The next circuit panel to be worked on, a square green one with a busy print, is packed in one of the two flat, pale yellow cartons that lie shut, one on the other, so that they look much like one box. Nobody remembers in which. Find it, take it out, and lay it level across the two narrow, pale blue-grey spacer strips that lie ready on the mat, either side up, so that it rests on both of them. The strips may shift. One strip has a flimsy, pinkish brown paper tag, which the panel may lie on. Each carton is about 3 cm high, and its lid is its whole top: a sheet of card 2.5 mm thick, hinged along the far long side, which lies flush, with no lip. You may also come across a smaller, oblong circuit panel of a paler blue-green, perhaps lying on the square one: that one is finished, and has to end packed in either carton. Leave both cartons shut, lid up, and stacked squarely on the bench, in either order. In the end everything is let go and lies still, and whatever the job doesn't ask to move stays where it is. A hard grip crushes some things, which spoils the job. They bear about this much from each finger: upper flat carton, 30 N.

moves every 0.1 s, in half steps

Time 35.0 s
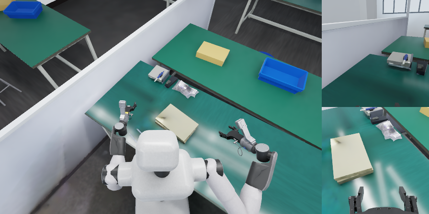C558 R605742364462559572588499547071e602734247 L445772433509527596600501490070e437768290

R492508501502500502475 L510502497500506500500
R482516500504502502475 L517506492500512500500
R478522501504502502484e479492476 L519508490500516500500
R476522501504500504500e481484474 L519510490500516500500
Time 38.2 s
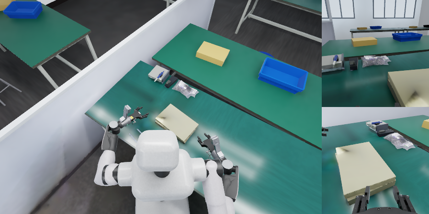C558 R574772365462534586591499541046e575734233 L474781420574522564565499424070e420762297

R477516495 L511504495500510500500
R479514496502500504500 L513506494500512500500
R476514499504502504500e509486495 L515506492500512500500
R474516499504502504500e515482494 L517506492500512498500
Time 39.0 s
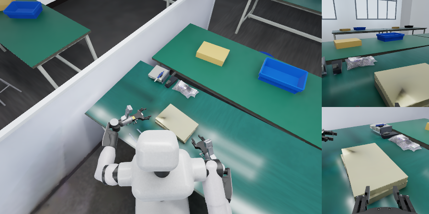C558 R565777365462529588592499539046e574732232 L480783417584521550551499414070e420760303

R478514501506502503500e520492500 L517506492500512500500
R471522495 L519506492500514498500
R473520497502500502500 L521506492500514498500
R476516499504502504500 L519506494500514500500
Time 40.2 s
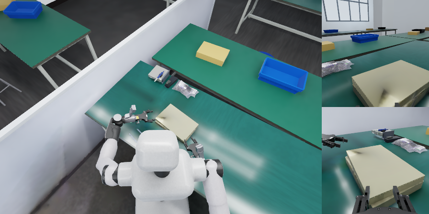C558 R553786364464520591593500537046e577734234 L491786412595519525526499403070e421756316

R484514500502500500500 L517508494500510500500e493484525
R488510501 L515508494502510500500e491480527
R490510501e509506507 L509512495500510502500
R490510501e513504507 L509508495500508500500
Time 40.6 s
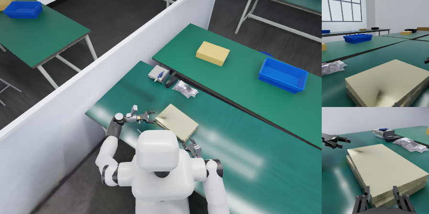C558 R551789365464519591593500536046e577736234 L494788411597518519519500402070e421754320

R490508499500498502500 L508502497500506500500
R492506499 L506504497e491488513
R494506501 L506508499e489488509
R494506501 L504514498
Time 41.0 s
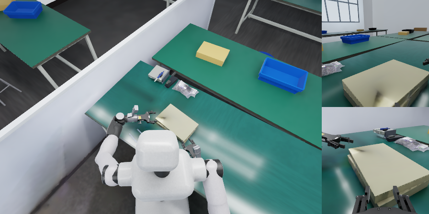C558 R550790365464519591593500537046e578736235 L495789410597518516517500401070e420752322

R494504501 L504510498
R494504499 L502506500
R496504500e511500505 L504506498
R496504500e513502505 L504508498e491490505
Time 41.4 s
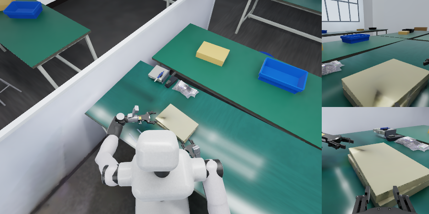C558 R549791364464519591593500537046e578737235 L496789410597518517517500401070e421752322

R496504500 L506508497e489490507
R496504500 L500510498
R496504500 L500506500
R496504500 L502506500
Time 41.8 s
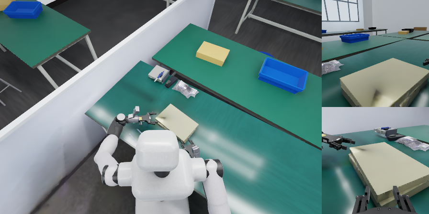C558 R549792364463519591593500537046e579737236 L497791409597518516517500401070e419751323

R496504500 L504506500
R496502500 L504506498
R496502500 L504508498e493492507
R498504500 L504508498e491490507
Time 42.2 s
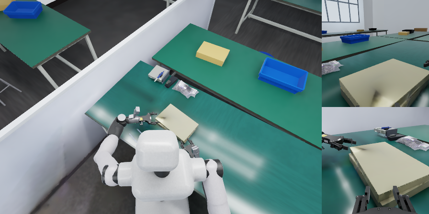C558 R548792365463519591593500537046e579737236 L498792409597518516517500401070e419751324

R498504500 L500508498
L498504500
hold
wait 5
R500508502 L502512500
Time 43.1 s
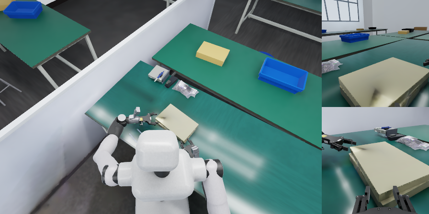C558 R548793365463519591593500537046e579738236 L498793409597518517517500401070e419750324

R503516506 L506524499
R503520506 L510530497498498500500
R497512506 L511518495
R493506507 L509510491
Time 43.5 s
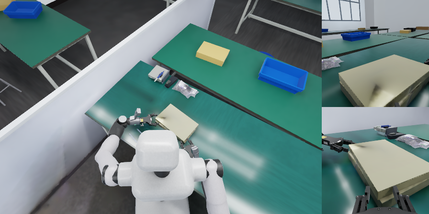C558 R548796366463518591593500537046e578740238 L499797409597518518518499402070e421751324

R491502509 L511506489
R491502509 L513504488
R494496505502500502500 L509498491500502498500e492494501
R496492500 L507494491e490492503
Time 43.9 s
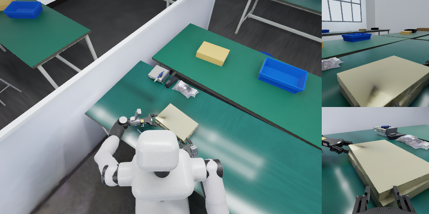C558 R547796367464518592593500537046e578741239 L500796408597517519519499402070e420751324

R498484500506498503500 L507488489502502496500
R498476502508498503500e514498502 L507478489501500492500
R500474502510496503500 L509474489501500490500
R500468502511496505500 L511472489503500488500
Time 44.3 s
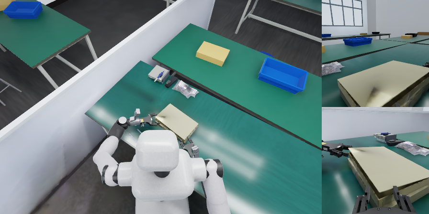C558 R548792367463512592593500537046e580741239 L500793408597513520520499402070e418751323

R500480500506496503500 L511480489501502490500
R502478502506496501500 L511482489501502494500
R502472504506496501500 L511474491501502494500
R502470504506496501500 L513472490501500492500
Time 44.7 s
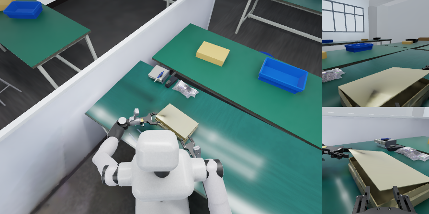C558 R549787368462507592592500539046e582740239 L500787408597507522522499402071e417751321

R502468504501496506500 L513474492496500498500
R505470506493494509500 L513476492491500507500e469482495
R505468506489494509500 L513470492489502509500e466478498
R504470504491496507500 L511472491491504509500
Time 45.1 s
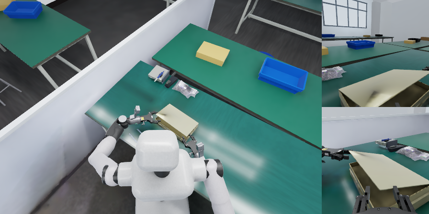C558 R550782369459509591591509540046e585738239 L501782408597512523524493403071e413749320

R500480500 L509482491496502504500
R496492498 L509492491
R496496498 L509500491
R496496498 L507502491
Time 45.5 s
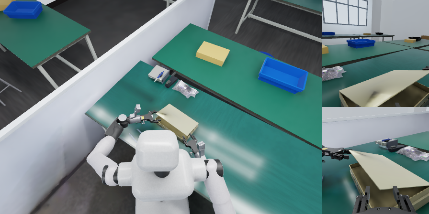C558 R551780370459510591591509540046e586737239 L502781408596514523524493403071e411748320

R496498498 L507502491
R496498500 L507502491
R496498500 L507500491
R496498500 L507500491
R496498500 L507500491
R496498500 L507500493
R496498500 L507500493
R496498500 L507500491
R496498500 L507500493
R496508496506498495500 L505512489504504496500
R493518495511498493500 L503522488509504491500
R491528495511500493500 L503532488511502491500
R491526495509500493500 L503530490509502491500
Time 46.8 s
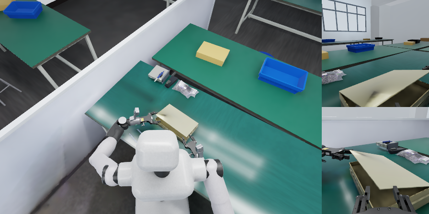C558 R550783369459506591591502541046e585739239 L501784407597508523524498403071e414750320

R492526497502500496500 L503530488502502498500
R494528497496500496500 L503530490498502504500
R494528497494500497500 L503532490499502508500
R494520499 L505524489499502506500
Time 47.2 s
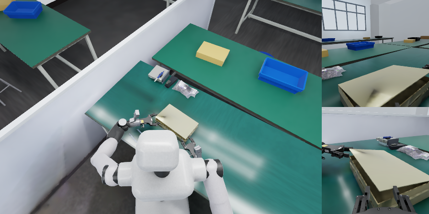C558 R549789367459509591591500541046e583740240 L500790406597509524524499403071e416751320

R496520500494500499500 L505522491497502506500
R496526498490498497500 L503530492497502510500
R494524499491498495500 L503528492497504510500
R503516494496498496500 L496520500499504506500
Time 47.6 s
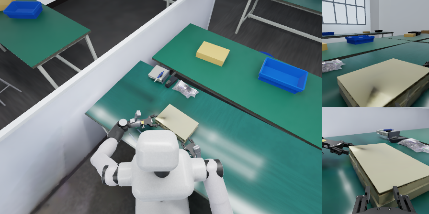C558 R549794367459515590591500541046e583740240 L500794406596515523524499403071e416751320

R513512486496500498500 L487516508499502506500
R513508488 L489510509
R513502490 L484496516
R515494492 L478492519
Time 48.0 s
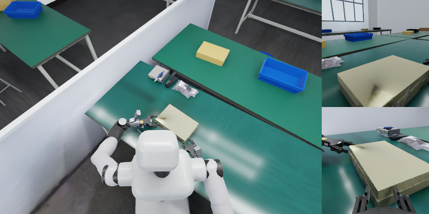C558 R551795365459517590591500542046e584739239 L498796407596518521522499402070e416750322

R517490490 L473488525
R517490488 L473488525
R511494491 L480490520
R513494494496498498525 L482490522498496500460
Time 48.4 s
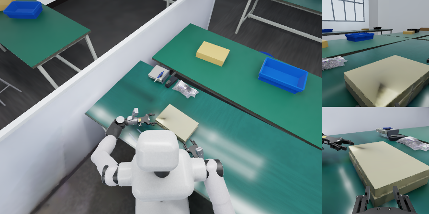C558 R553793363459518589591501542050e586736238 L494795410596518522522498403064e416749324

R516492496492496499525 L481488526496494502460
R516492496492496497516 L481488528496492502460
R513496505483490494500 L491492527489484507461
R512498513473484493500 L505496526481476512473
